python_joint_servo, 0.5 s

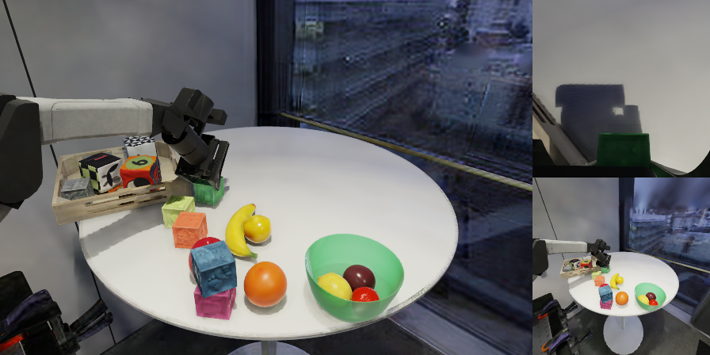R joints 10 140 126 -35 -9 -10, 588 127 45, 61 28 -74, 40 -92 -1, 54. Camera 182 -478 455, 62 62 -48, 70 -71 0
arm.servo_j([0.179, 2.436, 2.199, -0.609, -0.161, -0.173])
arm.gripper.move(0.054)

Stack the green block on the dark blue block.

arm.servo_j([0.176, 2.367, 2.316, -0.758, -0.129, -0.148])
arm.gripper.move(0.028)
